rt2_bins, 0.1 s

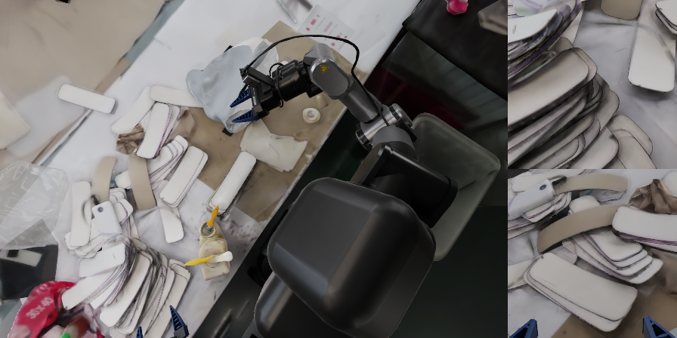R 405 -211 302, 52 70 -48, 66 -69 -29, 54. L 235 412 244, 75 -32 -59, -36 -93 4, 101. Camera 187 -4 1037, 9 -13 -99, -81 -58 0

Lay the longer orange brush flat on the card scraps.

0 127 157 128 131 132 143 119 128 128 128 128 128 128 0
